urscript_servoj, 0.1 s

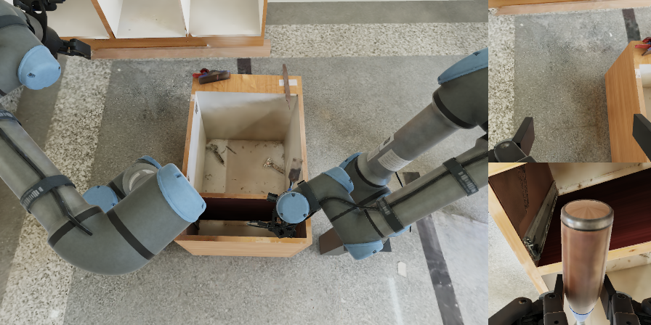R joints 28 -71 -143 -71 77 -44, 68 -143 91, 32 -10 -94, 29 96 -1, 35. L joints -44 -55 -111 -84 70 40, 377 495 423, 47 -1 -88, 1 -100 2, 88. Camera -214 10 1065, 40 0 -92, 2 -100 1
servoj([0.4871, -1.2387, -2.4883, -1.2353, 1.3411, -0.7684]) # right
rq_move(154) # right
servoj([-0.7757, -0.9534, -1.9374, -1.4746, 1.2244, 0.7057]) # left
rq_move(0) # left

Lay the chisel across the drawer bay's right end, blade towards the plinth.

servoj([0.7560, -1.2051, -2.5469, -1.2145, 1.3333, -0.7675]) # right
rq_move(255) # right
